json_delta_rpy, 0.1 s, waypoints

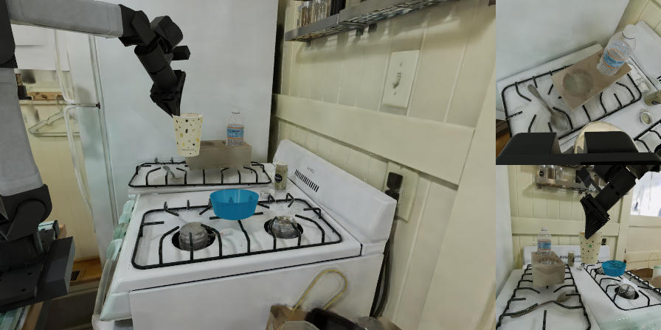R 333 204 257, 49 49 -73, 76 -64 8, 4. Camera 175 -539 367, 44 84 -31, 89 -45 4

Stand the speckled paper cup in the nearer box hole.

{"arm": {"position": {"x": 30.2, "y": 48.9, "z": 16.6}, "rotation": {"roll": -0.8, "pitch": 0.7, "yaw": 0.0}, "grip": 0.04}}
